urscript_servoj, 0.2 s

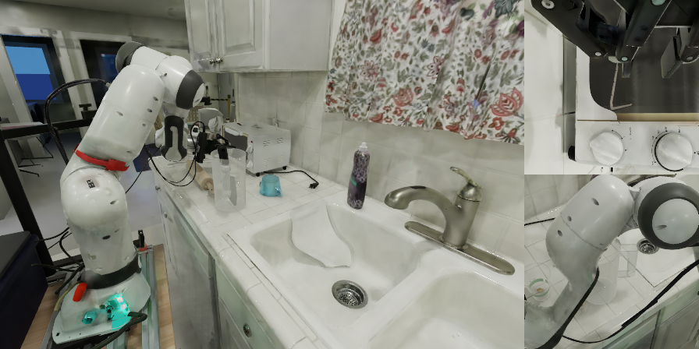R joints 13 33 54 -117 -112 94 40, 504 472 320, 96 -13 -25, 25 1 97, 34. Camera 123 -612 658, 41 83 -38, 89 -45 0
servoj([0.2214, 0.5769, 0.9503, -2.0486, -1.9585, 1.6457, 0.7008])
rq_move(157)

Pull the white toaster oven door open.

servoj([0.1616, 0.4479, 0.9559, -2.1397, -2.1635, 1.8138, 0.7583])
rq_move(134)
